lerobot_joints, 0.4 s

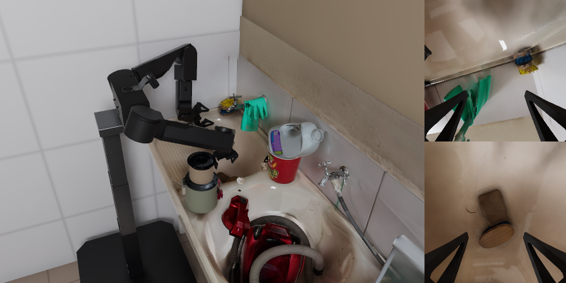R joints -65 2 112 -52 -57 27 44, 459 37 128, 7 12 -99, 99 6 8, 97. L joints -81 -163 16 114 -13 -39 -80, 450 226 331, 94 0 -34, 10 95 29, 99. Camera -212 -1445 1393, 31 76 -56, 93 -38 0
{"right_j1.pos": -65.2, "right_j2.pos": 1.5, "right_j3.pos": 112.2, "right_j4.pos": -52.0, "right_j5.pos": -56.8, "right_j6.pos": 27.2, "right_j7.pos": 43.6, "right_grip.pos": 97, "left_j1.pos": -80.8, "left_j2.pos": -163.5, "left_j3.pos": 15.9, "left_j4.pos": 114.2, "left_j5.pos": -12.6, "left_j6.pos": -38.6, "left_j7.pos": -79.6, "left_grip.pos": 99}

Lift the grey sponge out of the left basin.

{"right_j1.pos": -60.9, "right_j2.pos": -3.7, "right_j3.pos": 114.4, "right_j4.pos": -42.3, "right_j5.pos": -52.4, "right_j6.pos": 28.0, "right_j7.pos": 37.3, "right_grip.pos": 95, "left_j1.pos": -81.2, "left_j2.pos": -163.5, "left_j3.pos": 16.0, "left_j4.pos": 114.1, "left_j5.pos": -12.6, "left_j6.pos": -38.6, "left_j7.pos": -79.9, "left_grip.pos": 99}
